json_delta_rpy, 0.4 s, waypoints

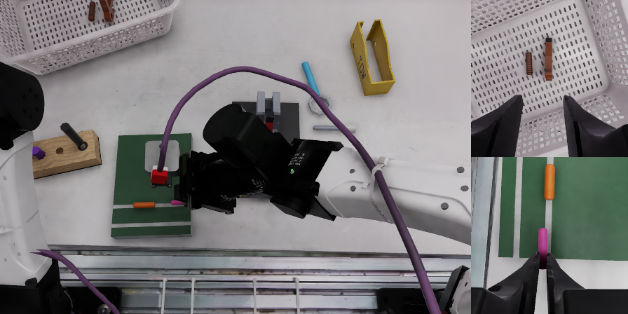R 163 98 67, -5 80 -60, 100 6 -1, 7. L 560 284 222, 65 2 -76, 3 -100 0, 38. Camera -3 17 690, 36 1 -93, 1 -100 -1

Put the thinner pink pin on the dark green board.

{"right": {"position": {"x": 5.3, "y": 11.7, "z": -10.0}, "rotation": {"roll": 1.3, "pitch": -0.9, "yaw": -1.6}, "grip": 0.00}, "left": {"position": {"x": -0.2, "y": -2.4, "z": -19.6}, "rotation": {"roll": 0.0, "pitch": 3.0, "yaw": 0.0}}}
